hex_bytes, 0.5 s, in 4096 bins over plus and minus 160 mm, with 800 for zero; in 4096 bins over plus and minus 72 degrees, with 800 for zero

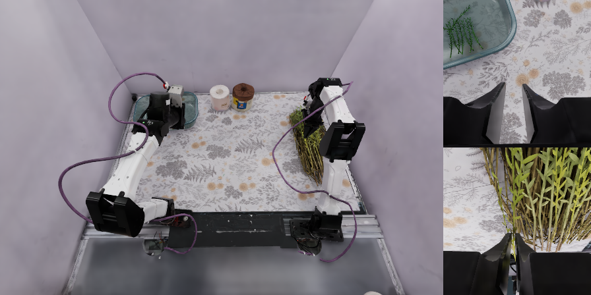R 377 755 519, -4 99 -11, 99 3 -16, 6. L -185 621 512, 18 58 80, 98 0 -22, 22. Camera 850, -2 86 52, 100 3 0

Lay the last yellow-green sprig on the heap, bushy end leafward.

95B8D7A1A7FE7F87D9FFF800800800800800800C01
